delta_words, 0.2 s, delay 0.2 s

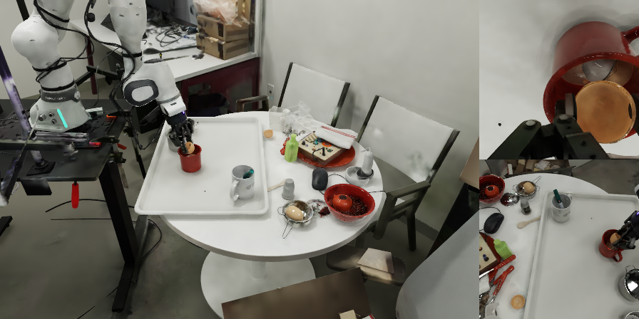R -196 730 1089, 25 96 -8, 32 0 95, 45. Camera 828, 0 59 81, 100 0 0

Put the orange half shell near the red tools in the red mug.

R right 7 down 15 near 2 cw 1 close 40
